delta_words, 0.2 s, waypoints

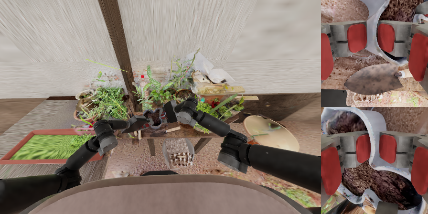R 11 662 495, -35 84 41, 30 52 -80, 12. L -84 661 419, 43 76 49, 78 -59 22, 11. Base. Camera 703, 0 73 68, 100 0 0

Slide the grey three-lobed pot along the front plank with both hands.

R left 7 down 1 away 2 ccw 2 close 1 L left 1 near 5 ccw 2 close 1 B500500501
